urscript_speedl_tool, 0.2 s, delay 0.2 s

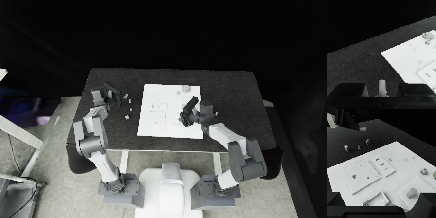R 102 879 482, -69 47 55, 62 -2 78, 45. L -249 882 607, 49 43 76, 83 4 -55, 12. Camera 969, 0 85 52, 100 1 0

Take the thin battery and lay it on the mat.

speedl(in_tool([-0.037, -0.007, -0.028, -0.55, 0.02, 0.32]), a=5) # right
rq_move(83) # right
speedl(in_tool([-0.057, -0.085, 0.023, 0.44, 0.02, -0.21]), a=5) # left
rq_move(255) # left
